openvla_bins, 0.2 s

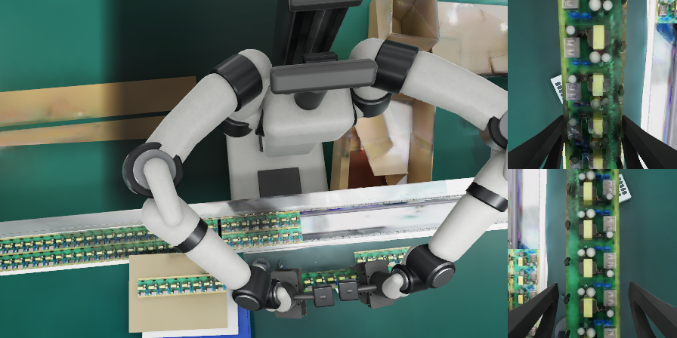R 115 298 764, 47 9 88, 10 98 -16, 59. L 267 285 779, -30 18 94, -9 -98 16, 46. Base. Camera 919, 0 -16 -99

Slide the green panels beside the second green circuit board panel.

129 126 118 127 127 127 169 128 128 128 128 128 128 0 128 128 128
